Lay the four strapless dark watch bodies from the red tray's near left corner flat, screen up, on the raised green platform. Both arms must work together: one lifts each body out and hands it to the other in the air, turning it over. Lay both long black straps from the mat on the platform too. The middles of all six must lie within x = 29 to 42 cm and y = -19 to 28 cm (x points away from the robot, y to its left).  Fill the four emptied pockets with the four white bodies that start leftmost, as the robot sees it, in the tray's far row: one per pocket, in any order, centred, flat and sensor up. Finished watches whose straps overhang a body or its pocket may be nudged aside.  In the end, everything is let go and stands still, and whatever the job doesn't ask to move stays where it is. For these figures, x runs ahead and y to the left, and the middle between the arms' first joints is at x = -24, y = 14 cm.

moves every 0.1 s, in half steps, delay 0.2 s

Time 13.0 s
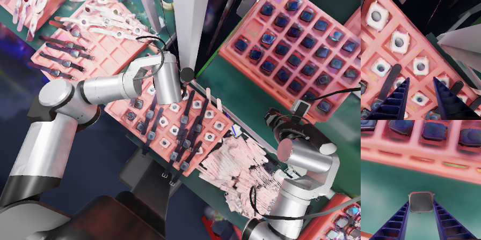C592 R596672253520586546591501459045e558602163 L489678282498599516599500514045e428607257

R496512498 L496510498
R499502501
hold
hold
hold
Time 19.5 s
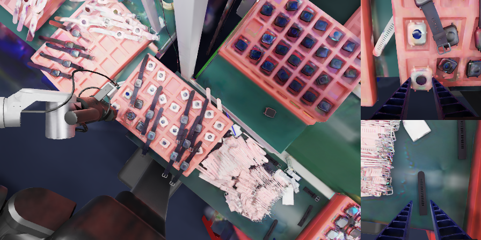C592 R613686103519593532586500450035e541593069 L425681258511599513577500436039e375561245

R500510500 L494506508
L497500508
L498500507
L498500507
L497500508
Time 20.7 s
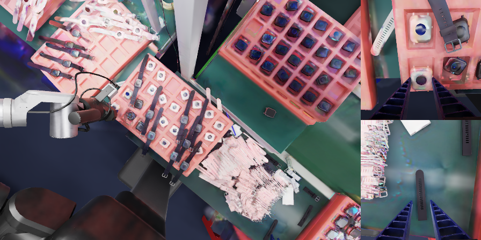C592 R613691103519593532586500449035e542597071 L423685258510599513577501436039e374566245

R500512503 L501506501500496500490
R500510503 L501506501
R499510501 L501504501
R499510501 L501504501501498499490
R500510500 L501504501
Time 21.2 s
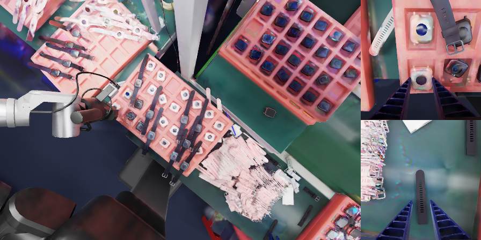C592 R613694104518593533587501450035e543599072 L423687258510599514578501438039e373568245

R500506500 L500506497
R500506500 L499508499
R500508500 L497510497
R500510500 L497510497
R500506500 L497508497
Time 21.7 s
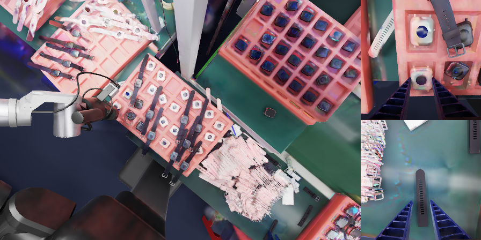C592 R613696104518593533587501450035e543600073 L424688259511598515579501438039e373569245

R500506500 L497508497
R500508500 L497510497
R500508500 L497512497
R500506500 L496508498
R500502500500498500473 L497504497499498501514
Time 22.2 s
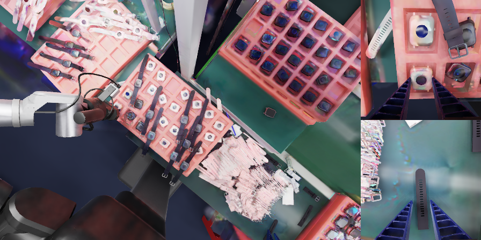C592 R613698104518593533587501450035e543602074 L424690259511598515579501438039e373571245

R500500500500498500473 L497502497499498501505
R499500501500500500486
R499500501500500500491
R499500501500500500491
R500500500500500500491
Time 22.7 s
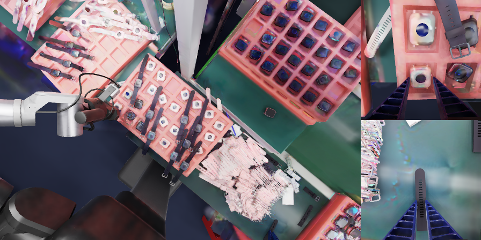C592 R613699104518593533587500451018e543602074 L424690259510598514579501439044e373572245

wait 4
R499480499 L500488500
R497458497 L500474500
R500426506 L504460502
R497406514 L508454500
R501414559500500497490 L514460498500494497500
R503432596500502500490 L520468492497488497500
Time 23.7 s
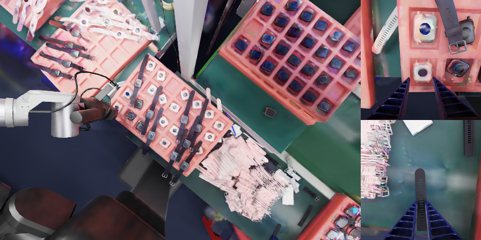C592 R612688104518593533587501450018e543596071 L422685259509599514580501440044e374566245

R503446623501500499490 L520482489494480497500
R504454630500502497490 L520492492494474497500
R500460634 L520496489494472497500
R500460632500500500490 L522498491494472497500
R501464630 L524498488493472498500
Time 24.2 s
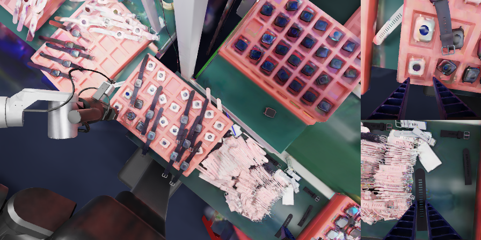C592 R613673131520593532584500446018e550587074 L425680257507599511590498456044e375563245

R504468633500500500490 L524498491496470498500
R503474635500502500490 L523498492496472498500
R506476635501504499490 L523500489494472497500
R503484637 L524500491496470498500
R503488637500502500490 L523500489494472500500
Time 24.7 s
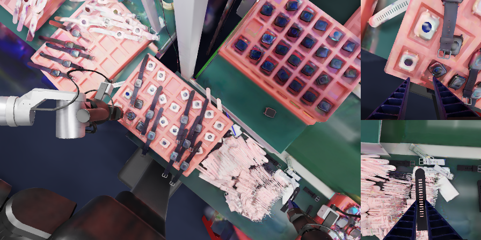C592 R614665165521593531582500443017e565589093 L429680253505600507599497483044e375569246

R503494637500504500490 L524498491496472498500
R503498637501506499500 L521498494497472500500
R501502636 L522500491496472498500e499538499
R503504635500504500500 L520500492496470498500e500538497
R500500500500500500500 L500500500500500500500
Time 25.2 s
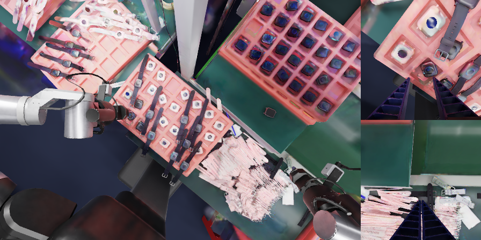C592 R615664201522593530580500440004e571598123 L434680250502600504599497512044e375576247

R500500500500500500500 L500500500500500500500
R508506517 L502500496499490501500
R490496534 L506500497
R507500493 L506498500
L503498500
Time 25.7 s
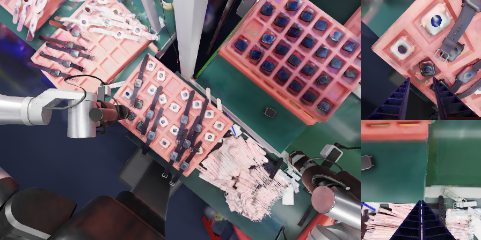C592 R614665212522593531580501440004e570600136 L434681249501600503598499521044e375580247

hold
L504498499
L504500499
hold
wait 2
R501506483497500503530 L507504499499494499500
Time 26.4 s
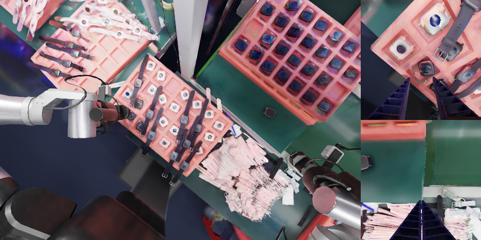C592 R615665212523593530579500439004e570599136 L435681249501600503598499521044e375581247

R501514466494500505530 L510510496499486499500
R503526439488500508517 L514518492497478500500
R504536417486500511500 L519522488496472501500
R506546404483502514500 L517520489496476501500
R505552403480502514500 L513516493496484501500
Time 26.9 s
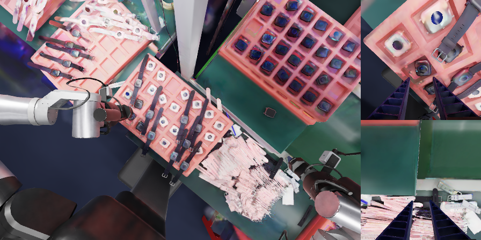C592 R615668202518595525580500440032e571600133 L438683248502600501594498533044e376585247

R504566431487500509500 L506508497499492501500
R503576459494500505500
R498566483
R499548493
R499524499
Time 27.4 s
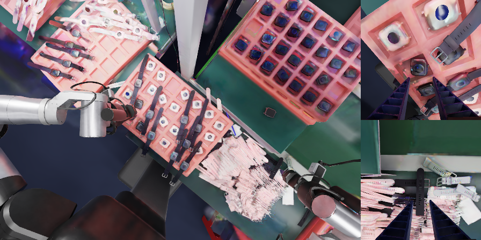C592 R616684185511598514580500440032e570603129 L440686247501600500591499542044e378591247

R499508499
hold
hold
R498514504500502500500
R497524508500504500500
R496524507500506500500
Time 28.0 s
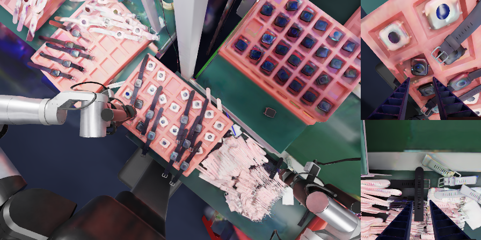C592 R616689184510599514580500440032e569605130 L440686247501600500591499542044e378591247

R498516504
R500510503
R500510500
R499512501
R499510501
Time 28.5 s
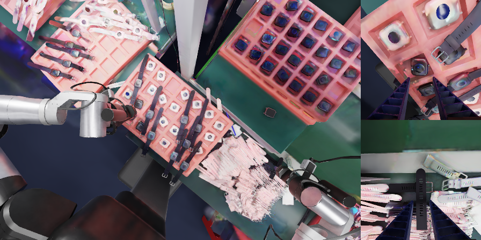C592 R616693185511599513578500437032e567607133 L440686247501600500591499542044e378591247

R500512500
R500512500
R499508501
R500504500500500500475
R500502500500500500475
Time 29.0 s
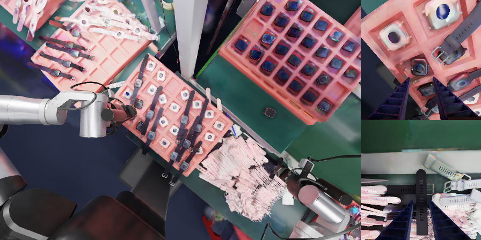C592 R615696186511598513578500437032e567608134 L440686247501600500591499542044e378591247

R500502500500500500487
R499502501500500500490
R499500501500500500490
R500500500500500500490
hold
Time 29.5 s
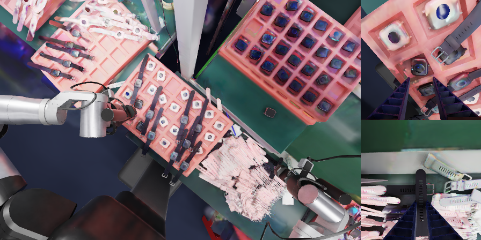C592 R615696185511599513578500437018e567608134 L440686247501600500591499542044e378591247

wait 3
R500488500 L497502500
R500476500 L496502498
R500470500 L496502498
R499470501 L494504500
R499470501 L494504500499502501500
R500470500 L493504498
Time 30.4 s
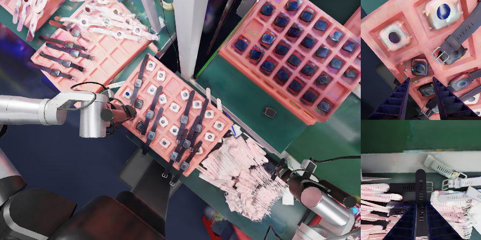C592 R615692185511599513578500437018e568606132 L440686247501600500591499542044e378591247

R499478499 L494502500
R498480504 L497504500
R498476507 L497506500
R502468511501500499490 L499506499
R502468511 L497506500
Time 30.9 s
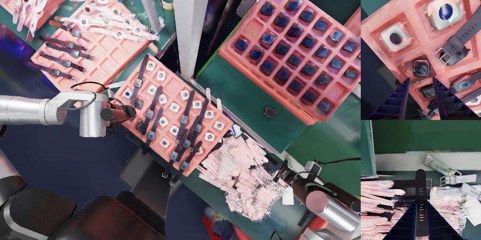C592 R615686186511599513578500437018e569604130 L439687247500600499591500541044e377591247

R500470511503500500490 L499506501
R500470511 L499506501
R501474510 L499506499
R501476516503500497490 L499506499
R501478521 L499508499
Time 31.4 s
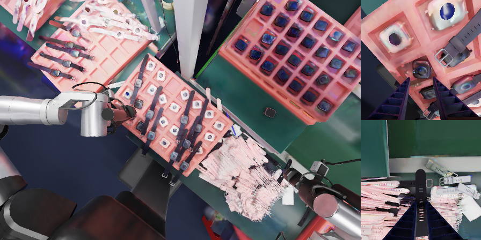C592 R615679188511598514578500437018e570602130 L439688247500600499591500541044e378592247

R501478521503500497490 L499508501
R501480521504502496490 L497508500
R501480521 L497508500
R502476523503500497490 L499508499
R499478523504500499490 L499506499
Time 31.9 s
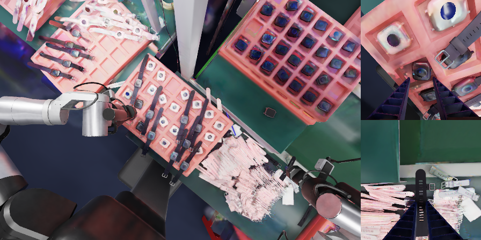C592 R615674193514598516577500437018e571601132 L439689247500600499591500541044e378593246

R499482520503500497490 L497506500
R499482523503500497490 L497506500
R499484525503498497490 L497506500
R501486527503500497490 L497506500
R499488525503500497490 L497508500
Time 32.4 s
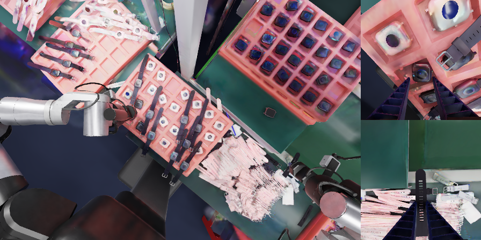C592 R615669199516597519578500437018e571599135 L439691247500600499591500541044e378594246

R499486525503500497490 L496508498
R502486526503500497490 L497506500
R502486526504500499490 L497506500
R501488524504500499490 L497506500
R502492526503500497490 L499504501500500500480
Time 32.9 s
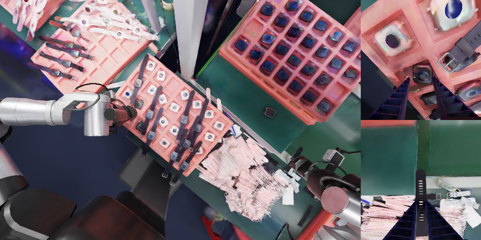C592 R615665206518596522578500437018e570598139 L439692246500600499591500541043e378594246

R502496528504500496490 L499502501500500500480
R499500528 L500502500500500500488
R499500528503500497490 L500502500500500500488
R500498530504502496490 L500502500500500500488
R499498528
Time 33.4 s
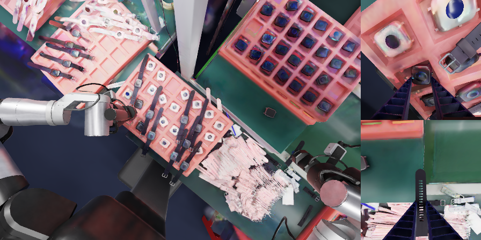C592 R615664213520595525578500437018e570598143 L438692246500600499591500541037e378595246

R499498528503500497490
R502496526504500496490
R502506523
R501512524504500499490
R499516523504500499490
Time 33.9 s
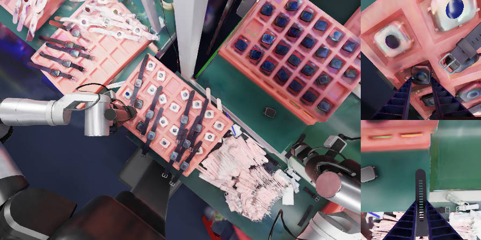C592 R615664220523593528577500437018e568598147 L438692246500600499591500541037e378595246

R501516521503500497490
R499514523503500497490
R499512520
R499512517503500497490
R501510516
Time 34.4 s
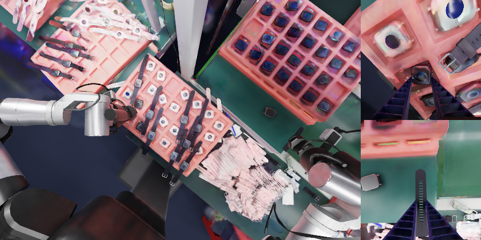C592 R615668226525592531577500437018e566600151 L438692246500600499591500541037e378595246

R500514508
R501514504
R501514501
R500512500
R500510500
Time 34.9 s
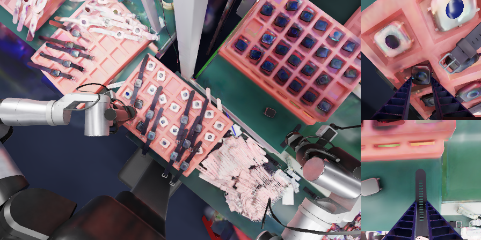C592 R615671229526591532577500437018e565601154 L438692246500600499591500541037e378595246

R500512500
R500512500
R500510500
R500510500
R500510500
